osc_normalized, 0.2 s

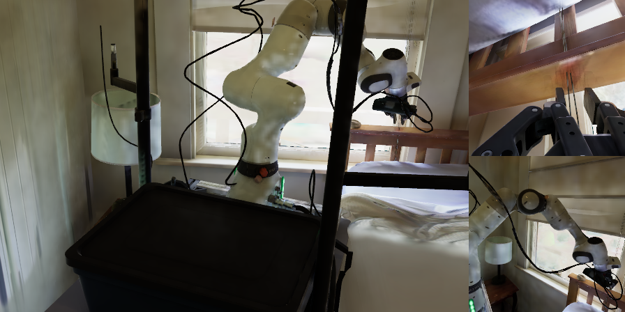R 685 -353 146, 49 -15 -86, 20 98 -6, 27. Camera -1393 -417 872, 86 31 -41, 35 -94 3

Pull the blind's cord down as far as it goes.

[-0.104, 0.033, 0.092, -0.002, -0.006, -0.004, -0.52]
